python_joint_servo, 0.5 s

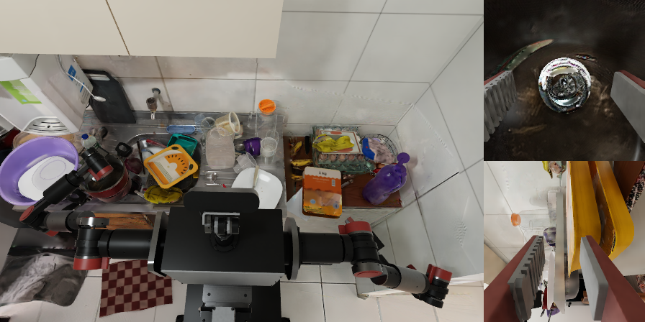R joints 83 -31 -143 -49 35 -81 114, 212 -526 87, 85 52 -1, -1 1 -100, 24. L joints -105 -32 116 -134 -35 115 -106, 356 595 246, 20 41 -89, 90 -44 0, 65. Camera -166 -41 1321, 48 0 -88, 2 -100 1
right.servo_j([1.447, -0.536, -2.499, -0.852, 0.617, -1.406, 1.994])
right.gripper.move(0.024)
left.servo_j([-1.840, -0.558, 2.027, -2.340, -0.615, 2.015, -1.856])
left.gripper.move(0.065)

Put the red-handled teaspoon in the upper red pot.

right.gripper.move(0.023)
left.servo_j([-1.933, -0.559, 2.029, -2.364, -0.684, 2.092, -1.865])
left.gripper.move(0.051)
